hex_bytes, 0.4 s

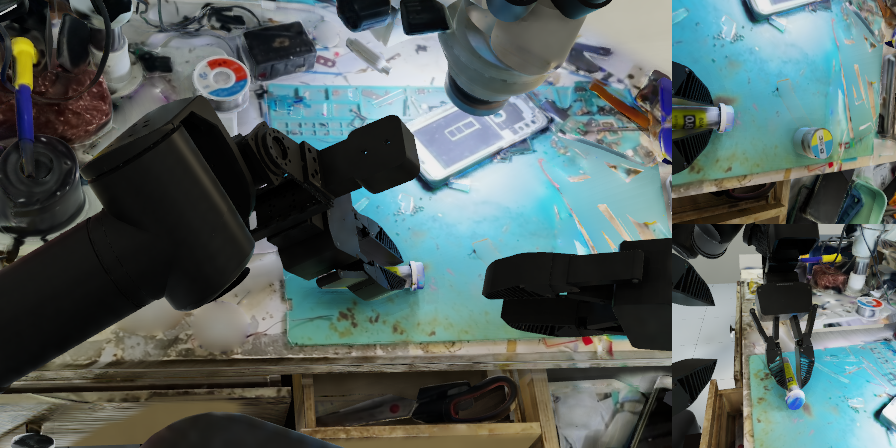R 234 708 390, -81 54 23, 56 83 -1, 44. L 166 845 484, 66 75 8, 12 0 -99, 19. Camera 872, 12 84 53, 99 -14 0

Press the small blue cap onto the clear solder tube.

8008008008008008008AA8048038007F17FD7FBA2D
